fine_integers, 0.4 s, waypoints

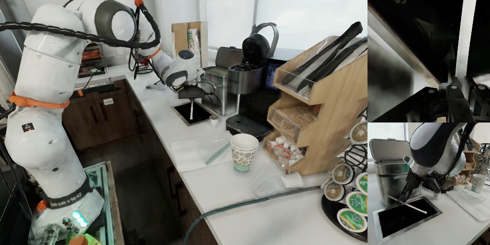R 629 388 61, 26 46 -85, -86 50 0, 9. Camera 199 -516 487, 32 80 -50, 91 -41 -9
62917,38829,6079,-13111,22859,3806,877

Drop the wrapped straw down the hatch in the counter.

62797,38814,6365,-13114,22846,3799,27
